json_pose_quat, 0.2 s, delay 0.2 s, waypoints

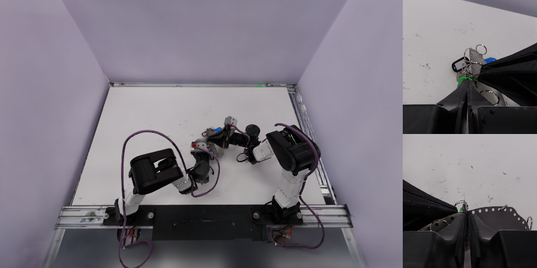R 326 -38 96, 28 96 -4, 96 -28 -6, 2. L 306 -10 88, 100 -4 0, -4 -97 23, 2. Camera -110 11 854, 52 -1 -86, -1 -100 0
{"right": {"position": [0.326, -0.038, 0.096], "rotation": [0.434, -0.589, -0.416, -0.540], "gripper": 0.002}, "left": {"position": [0.306, -0.010, 0.088], "rotation": [0.097, 0.702, 0.070, 0.702], "gripper": 0.002}}

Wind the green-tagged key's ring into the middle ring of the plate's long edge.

{"right": {"position": [0.325, -0.038, 0.094], "rotation": [0.433, -0.592, -0.417, -0.536], "gripper": 0.000}, "left": {"position": [0.307, -0.010, 0.090], "rotation": [0.100, 0.695, 0.076, 0.708], "gripper": 0.000}}
